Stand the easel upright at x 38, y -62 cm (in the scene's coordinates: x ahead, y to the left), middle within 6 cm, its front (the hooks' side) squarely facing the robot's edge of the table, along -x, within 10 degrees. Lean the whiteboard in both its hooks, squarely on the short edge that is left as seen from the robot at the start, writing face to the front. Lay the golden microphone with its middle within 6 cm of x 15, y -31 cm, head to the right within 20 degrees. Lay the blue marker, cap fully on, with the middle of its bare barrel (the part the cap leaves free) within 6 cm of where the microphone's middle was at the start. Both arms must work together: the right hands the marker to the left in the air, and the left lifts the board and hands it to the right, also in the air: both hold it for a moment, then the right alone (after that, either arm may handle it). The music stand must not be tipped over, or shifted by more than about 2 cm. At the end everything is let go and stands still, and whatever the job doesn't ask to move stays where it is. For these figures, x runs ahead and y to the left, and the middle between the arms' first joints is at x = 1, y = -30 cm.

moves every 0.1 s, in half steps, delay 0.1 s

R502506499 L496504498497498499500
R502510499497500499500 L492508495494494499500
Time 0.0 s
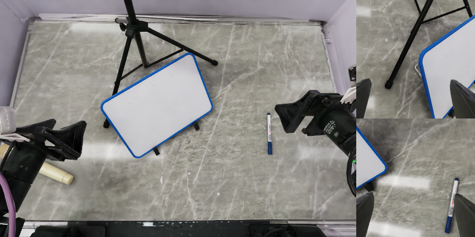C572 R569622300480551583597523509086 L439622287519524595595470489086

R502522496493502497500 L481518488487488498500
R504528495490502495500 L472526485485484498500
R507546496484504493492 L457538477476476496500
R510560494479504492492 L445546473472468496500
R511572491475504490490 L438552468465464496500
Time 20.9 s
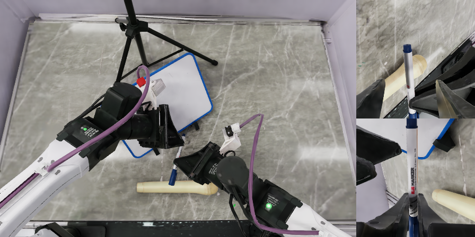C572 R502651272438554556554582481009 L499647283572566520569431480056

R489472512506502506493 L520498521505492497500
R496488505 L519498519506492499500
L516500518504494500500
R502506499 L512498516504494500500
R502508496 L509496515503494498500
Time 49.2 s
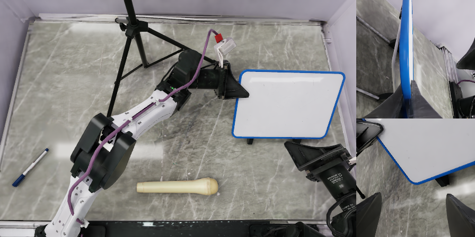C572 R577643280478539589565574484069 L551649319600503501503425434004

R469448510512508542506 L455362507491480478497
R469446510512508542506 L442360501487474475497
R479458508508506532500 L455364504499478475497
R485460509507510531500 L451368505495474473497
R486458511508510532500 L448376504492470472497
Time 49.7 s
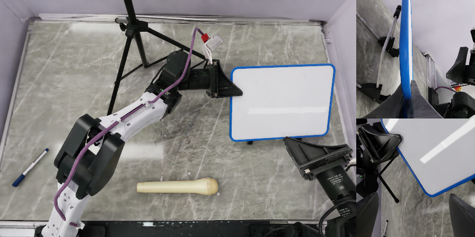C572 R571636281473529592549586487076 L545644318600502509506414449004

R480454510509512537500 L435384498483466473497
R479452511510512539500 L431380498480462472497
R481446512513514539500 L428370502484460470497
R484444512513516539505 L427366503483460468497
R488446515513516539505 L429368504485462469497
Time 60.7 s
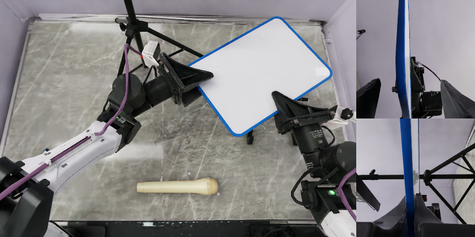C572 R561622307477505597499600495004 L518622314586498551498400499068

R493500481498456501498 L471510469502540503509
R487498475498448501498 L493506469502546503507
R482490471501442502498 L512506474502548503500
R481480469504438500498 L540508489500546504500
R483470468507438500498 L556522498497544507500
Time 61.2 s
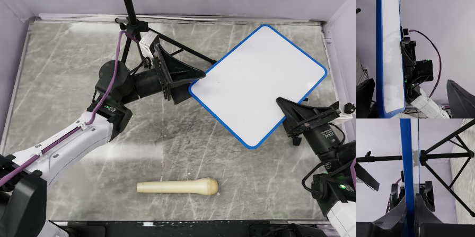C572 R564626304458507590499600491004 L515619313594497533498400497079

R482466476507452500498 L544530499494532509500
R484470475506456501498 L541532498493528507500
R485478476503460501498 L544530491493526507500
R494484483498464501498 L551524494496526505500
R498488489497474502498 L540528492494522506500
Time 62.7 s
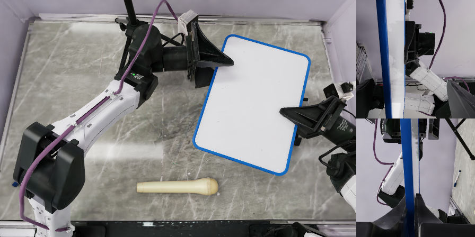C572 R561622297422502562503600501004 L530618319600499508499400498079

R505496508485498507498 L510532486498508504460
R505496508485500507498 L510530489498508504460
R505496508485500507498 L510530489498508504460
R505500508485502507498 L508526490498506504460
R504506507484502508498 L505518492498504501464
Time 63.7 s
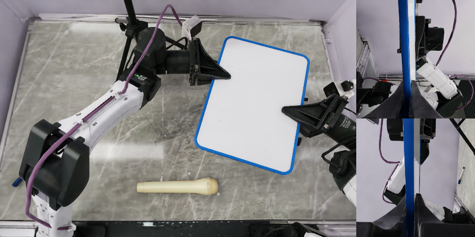C572 R562621298421503561502600497004 L531622318600502505502400500004

R500504500 L500496496
L500494496
L500494496
L500494496
L500494496
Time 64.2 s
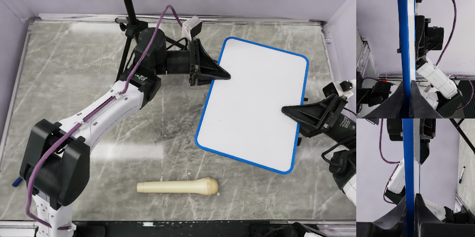C572 R562621298421503561501600496004 L531622318600502505502400501004

L500494496
L498496497
L500496496
L500498496
hold
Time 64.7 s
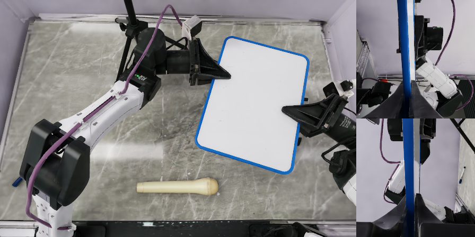C572 R562621298421503561501600497004 L531622318600501505501400500004

R500504500
hold
hold
L499496498
L499496498
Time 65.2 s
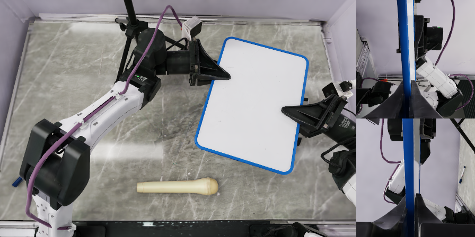C572 R562621298421503561501600496004 L531622318600501505501400500004

L499496498
L499496498
L499496498
L499496498
L499496498
L499496498
L499496498
L499496498
hold
R500500500500500500540 L499496498
R500500500500500500540
R500500500501500497540
R499502498502498496524 L499492510
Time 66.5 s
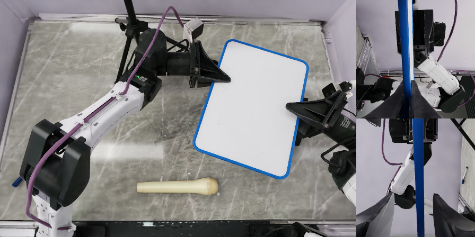C572 R562621298421503561499600494041 L531623316600502502502400499004

R499502498502498496521 L498490515497492499497
R498502497502498496511 L496490517497492499497
L496490517499492498497
L497490514499494498497
R498496497 L497490511
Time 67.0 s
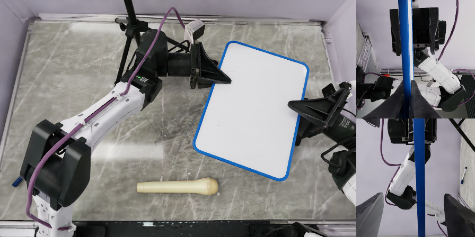C572 R562622298421503562500600494064 L532623316600502501502400499004

R503496493 L500490507
R510494489 L499490506
R522492479503500498508 L499490503
R529492468503502498508 L499490503
R535496450505506492511 L499492503
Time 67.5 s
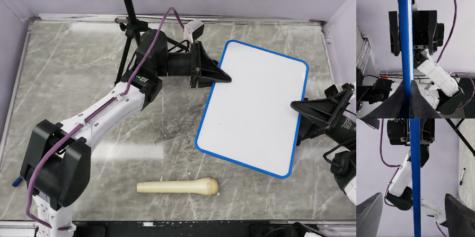C572 R565622298423504563500600494069 L532623316600502503502400501004

R534502437503508489506 L499492503
R531514429500512481505 L500494500
R527524429499514475500 L500496500
R519534436495514470500
R518532446497512464500
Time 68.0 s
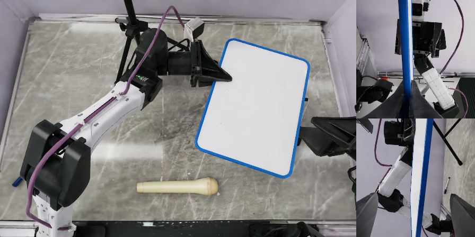C572 R573619289430508571511599500077 L532622316600502503502400500004

R518532456496508460500 L503500501504498500497
R517538463496508455500 L508502502509498499497
R518540468495506451500 L518504506517494497497
R518538472498504447500 L528506506527492495497
R520532476498502444500 L540510511539488495497
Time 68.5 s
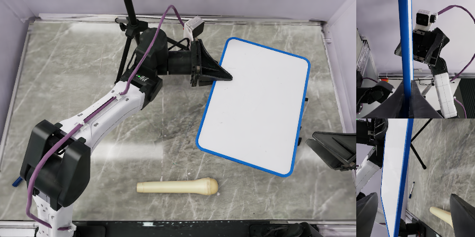C572 R578623281442526577540591500077 L532622317600501504501400498004

R524528478500502443500 L554520511548486494497
R527524479502502442500 L567530510554486492497
R528522480504502441500 L574544513557484493497
R531518481504504441500 L575560522555482494497
R533518484504504441500 L573570527554478497497
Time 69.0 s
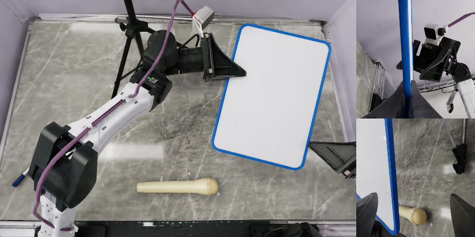C572 R582627278456543579569572500078 L540617318599492509495405469004

R534516486504504441500 L570566529556476496497
R535514488505504443500 L569558528558476495497
R528508492504504457500 L553548521545480496497
R525508494503502463500 L548544520542482495497
R521510496502502468500 L542544519536484497497
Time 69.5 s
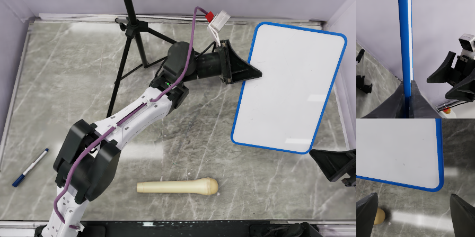C572 R587629274474552581589545499078 L550622320598484515496418443004

R520512497500502469500 L541544521535484495497
R513510499501502476500 L536548516527486498497
R512510500502500480500 L535550511523488500497
R513512502501500483500 L534550509521488499497
R513514502501502483500 L534546509522488498497
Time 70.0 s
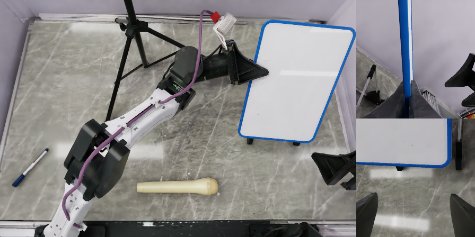C572 R589629273484555582596529499078 L555623322596479517497428430004

R511516503500502486500 L532546510521490499497
R509512504502500485500 L530548510519490500497
R513510506503500486500 L530546510519490500497
R511510507504500491500 L524546509514490500497
R508510509501500494500 L520546506510492501497
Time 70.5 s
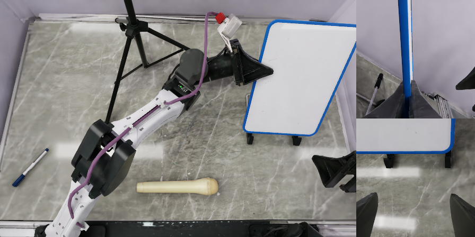C572 R590631272490556582598520499078 L558623323595476518498436423004

R506508510 L518546506507494500497
R506506510 L517546504504494500497
R505504511 L517546504503494501497
R505504511 L517546504503494501497
R504504510 L514544503
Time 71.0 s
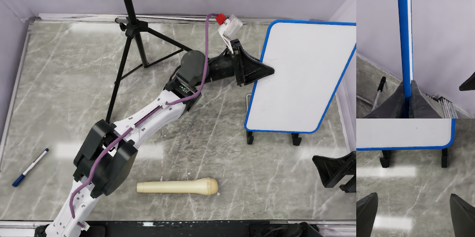C572 R591631272491557582598518498078 L558623323595474518498438422004

R501504506 L511532503
L504512502
L498492501
L496486500
L497488499
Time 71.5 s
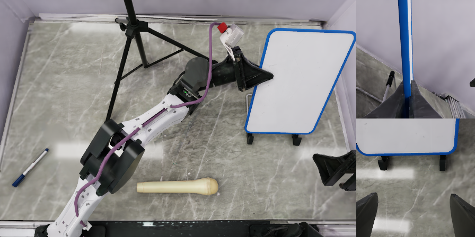C572 R591631273491556583599517499078 L561630324595476520501438422004

L497490499
L497490499
L497492499
L497492499
L497492499
L497492499
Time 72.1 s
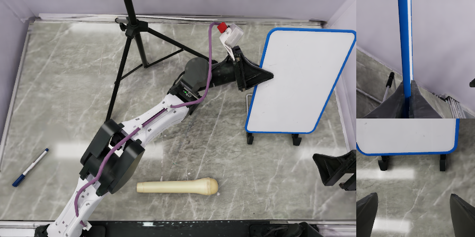C572 R591631273491555583599517499078 L561630324595475520501438421004

L497492499
L497492499
L497492499
L499492498
L499492498
L499494498
L499494498
L499500498
L499506498
L500520500499502498497
L499534503498502497497
L499544503
L500558504493502497497
L503572508490502499497
L503586512485502502497
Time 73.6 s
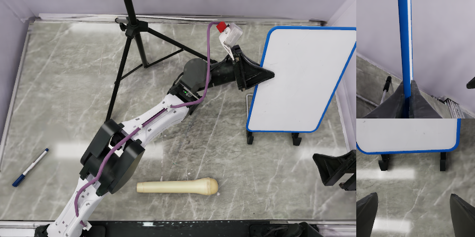C572 R591631273491555583599517499078 L560628323594471519498440420004

L505592516483502503497
L503586517483500503497
L502570515488500503497
L500562514489500502497
L499558517488500500497
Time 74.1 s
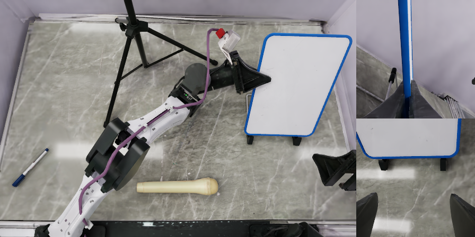C572 R591631273491556583598517499078 L561635324594473520498436423004

L499560517488500500497
L499566517488498503497
L497568518488498503497
L496564517489498505497
L496560517490498504497
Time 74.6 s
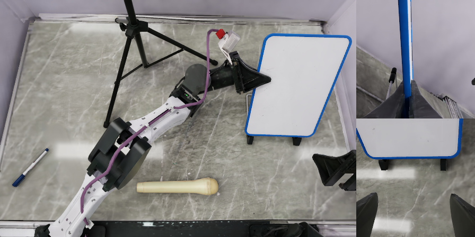C572 R591631273491556583598517499078 L561636324594473520497435424004

L496558517490498504497
L496558517490498504497
L496558517490498504497
L495554515490498504497
L496538509492498503497
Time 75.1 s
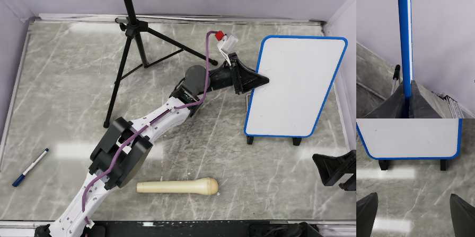C572 R591631273491556583598517499078 L561640325594474520498434425004

L498512504
hold
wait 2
L502500499503500501540
L502500499503500501540
L502502499501500502533
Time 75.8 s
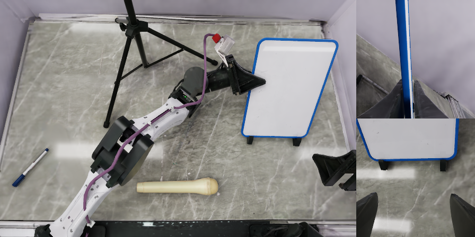C572 R591631273491556583598517499078 L560643326594474522498432426026

L504510500
L504512500496500505500
L504512500496500505500
L503512501496500505500
L496510500
L491508501
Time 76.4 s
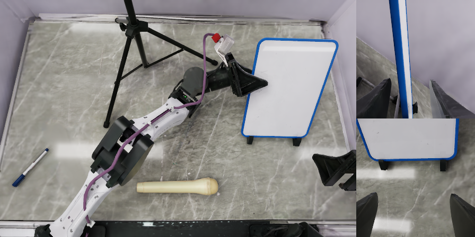C572 R591631273491556583598517499078 L560642326594473522498433426043

L476502499499500503506
L462500500499500503505
L441492499501500502511
L427464500505502497508
L440444498510502494506
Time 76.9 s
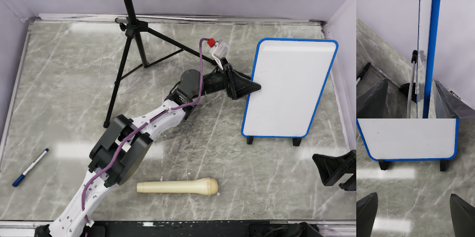C572 R591631273491556583598517499078 L556650327595479525502428430053

L445434492513504490508
L453442485511506491508
L455458481507508493505
L462466484505508497500
L464466487505506497506
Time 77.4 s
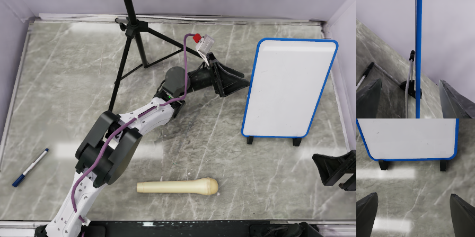C572 R591631273491556583598517499078 L548645328594477525502430428063

L467466488505506497506
L469464484507506496500
L470464486507506496500
L473466486505506497500
L473468486504504495500
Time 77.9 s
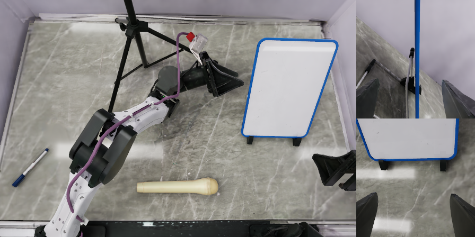C572 R591631273491556583598517499078 L543644328594477525502431428069

L473468486504504495500
L477470486504504495500
L481468488505506497500
L485468488505506497500
L487470487505506497500
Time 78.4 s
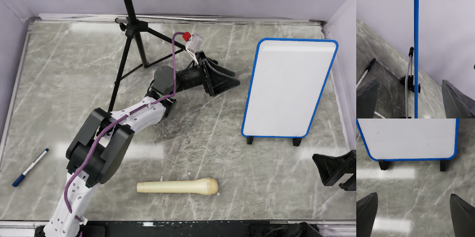C572 R591631273491556583598517499078 L541644328594476525501430428069

L487468487505504497500
L488468489505504497500
L489472490505504497500
L492480495
L497498495
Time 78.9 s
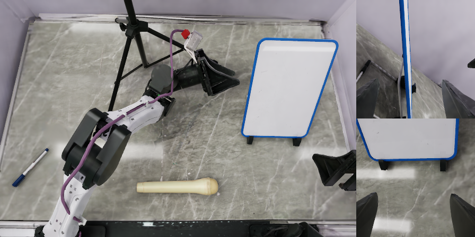C572 R591631273491556583598517499078 L540640327594474522499432426069

L499512498
L502514499
L503508501
L503508501
L503508501
L503508501
L503506501
L503506501
L503506501
L503506501
L501506502
L501506502
L501506502
L501506502
L501506502
L501504502
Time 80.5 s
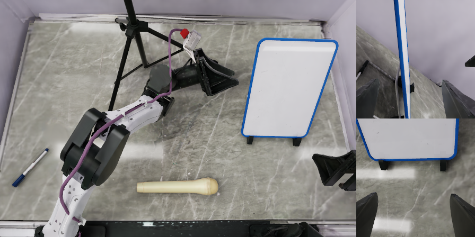C572 R591631273491556583598517499078 L539639327594474521498432426069

L501504502
L501504502
hold
hold
hold
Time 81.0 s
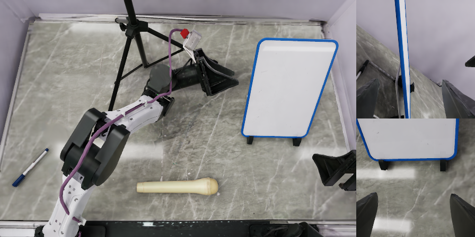C572 R591631273491556583598517499078 L539640327594474521498432426069

hold
hold
hold
hold
hold
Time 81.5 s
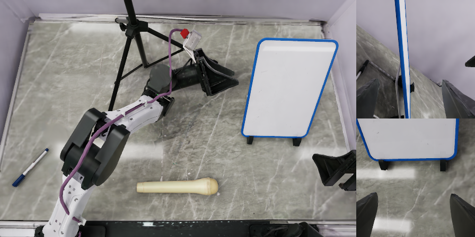C572 R591631273491556583598517499078 L539640327594474521498432426069

done
